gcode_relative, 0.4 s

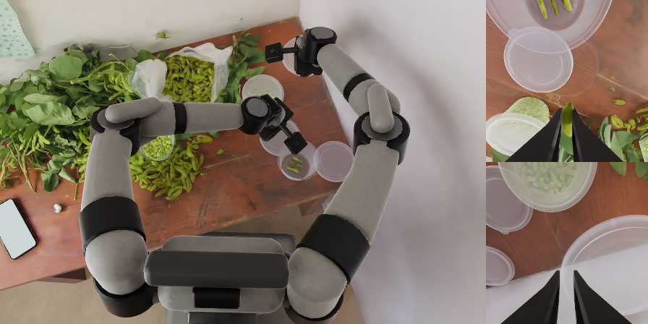R 545 -185 161, 0 -1 -100, 100 0 0, 14. L 390 -92 119, 3 3 -100, -70 71 0, 10. Camera -27 -28 1186, 29 0 -96, 3 -100 1

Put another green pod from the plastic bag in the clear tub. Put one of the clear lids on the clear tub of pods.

T1 G91 G1 X0.0 Y0.0 Z0.0 A0.0 B0.0 C0.0 S0.0
T2 G91 G1 X-13.9 Y-21.1 Z-1.0 A-0.2 B0.2 C-0.6 S8.2
